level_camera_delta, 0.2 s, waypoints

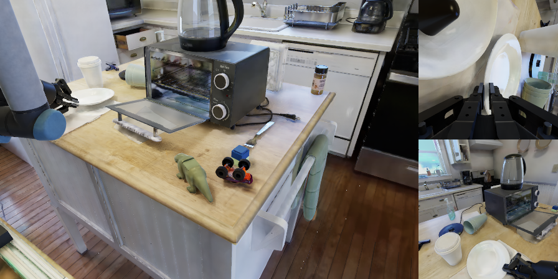R -480 381 828, 22 61 76, 17 -79 59, 7. Camera 419, -1 55 84, 100 2 0

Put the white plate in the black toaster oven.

R499479497507500498493
